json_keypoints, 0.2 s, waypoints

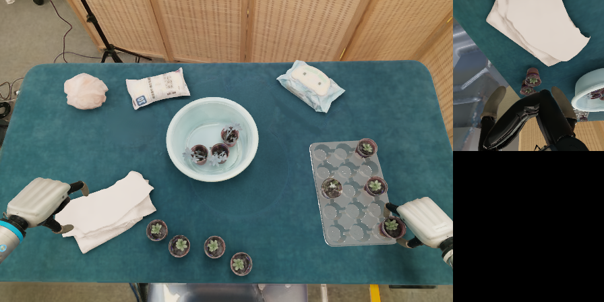R 286 -432 89, -10 36 -93, 96 28 0, 52, tips -20 91 124, -36 133 144, -29 81 87, -42 78 75, -55 82 61. L 359 327 177, -18 -49 -85, 94 -33 0, 69, tips 33 80 127, 49 138 137, 46 76 89, 53 76 66, 69 76 56. Camera 209 -26 859, 37 0 -93, -6 -100 -2
{"right": {"points": [297.7, -475.8, 200.0, 251.4, -442.2, 88.6, 320.1, -422.5, 89.0], "thumb": [-20.4, 90.7, 123.7], "index": [-36.3, 133.0, 143.5], "middle": [-29.2, 80.5, 87.2], "ring": [-41.8, 77.7, 74.6], "little": [-55.1, 81.8, 60.8]}, "left": {"points": [380.7, 386.2, 278.9, 401.3, 312.0, 176.6, 317.4, 341.8, 176.9], "thumb": [33.0, 79.9, 127.3], "index": [48.7, 138.3, 137.0], "middle": [46.5, 76.0, 88.8], "ring": [53.4, 76.3, 66.1], "little": [68.5, 75.6, 55.9]}}

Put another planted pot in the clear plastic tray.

{"right": {"points": [298.0, -476.0, 193.8, 258.1, -440.6, 82.4, 314.5, -424.4, 82.8], "thumb": [-20.4, 90.6, 123.7]}, "left": {"points": [380.7, 386.1, 279.1, 403.5, 311.1, 176.9, 315.2, 342.5, 177.1], "index": [48.7, 138.0, 137.0]}}
